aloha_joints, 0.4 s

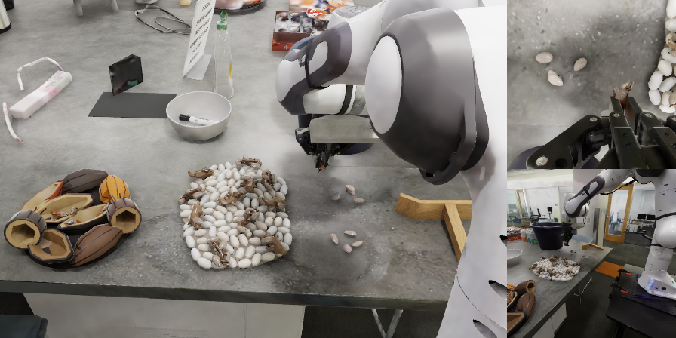R joints 0 15 4 -116 1 139 -1, 623 46 103, 11 5 -99, -5 100 4, 12. Camera -124 199 717, 76 -1 -65, 0 -100 1
[-0.001, 0.269, 0.067, -2.028, 0.025, 2.423, -0.021, 0.14]

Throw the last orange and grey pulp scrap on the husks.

[0.162, 0.246, 0.145, -2.026, -0.023, 2.425, 0.251, 0.00]
